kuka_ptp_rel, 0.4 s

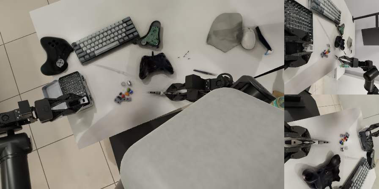R joints 27 -35 12 -135 14 39 51, 260 -107 21, 24 61 -75, 93 -37 0, 14. L joints 4 42 -1 -78 17 -18 -85, 336 253 63, 5 -91 -42, -100 -5 -1, 23. Camera 165 45 833, 15 -5 -99, -31 -95 0

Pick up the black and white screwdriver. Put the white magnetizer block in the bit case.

R: PTP_REL {A1 -0.07, A2 0.11, A3 0.21, A4 0.71, A5 0.04, A6 -0.60, A7 -0.26}
R: GRIP(0.0)
L: PTP_REL {A1 -0.47, A2 -0.18, A3 -0.62, A4 1.10, A5 -0.07, A6 -0.79, A7 0.13}
L: GRIP(0.0)
